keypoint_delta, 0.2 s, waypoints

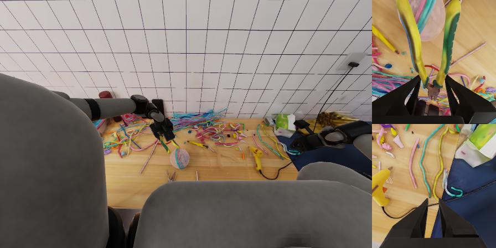R 560 523 351, -9 92 37, 97 0 24, 23. L -123 508 404, 3 100 -4, -84 0 -55, 52. Base. Camera 631, 0 71 70, 100 1 0

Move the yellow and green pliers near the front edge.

R500500500496500499505500501 L482504489527500523461501478 B500500501
